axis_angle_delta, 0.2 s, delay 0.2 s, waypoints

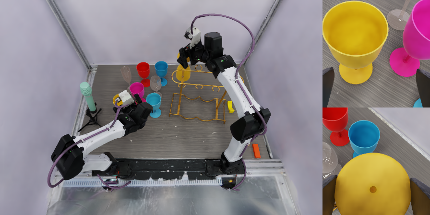R 471 -91 365, 72 60 -35, 67 -74 10, 75. L 297 206 187, 84 47 -29, 52 -85 13, 86. Camera -162 11 973, 49 2 -87, -1 -100 -3

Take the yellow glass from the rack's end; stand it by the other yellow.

right position: 5.0 0.1 3.8; rotation: 0.95 0.18 -0.25 13.7; gripper: 6.1
left position: -2.1 -1.0 4.0; rotation: -0.95 -0.18 -0.25 11.5; gripper: 8.7
